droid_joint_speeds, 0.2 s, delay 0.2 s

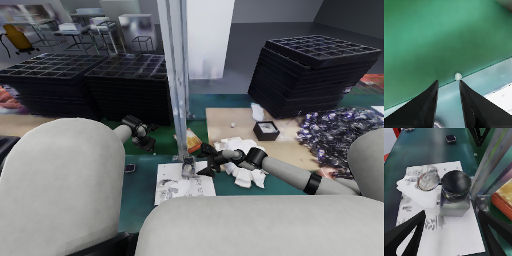R joints -6 47 -44 -116 5 13 -42, 382 27 81, 4 82 -57, 100 -5 -1, 83. L joints -16 44 -23 -97 25 67 -20, 504 288 44, 21 -10 -97, -44 -90 0, 33. Torso joints 709. Base. Camera 65 60 650, 70 0 -72, -1 -100 -1

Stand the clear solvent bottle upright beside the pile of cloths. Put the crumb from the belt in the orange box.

[0.00, -0.10, -0.03, 0.07, -0.06, 0.01, 0.00, 0.08, 0.10, -0.18, 0.22, -0.02, 0.14, 0.21, 0.25, 0.63, 0.000, 0.000, 0.000, 0.00]
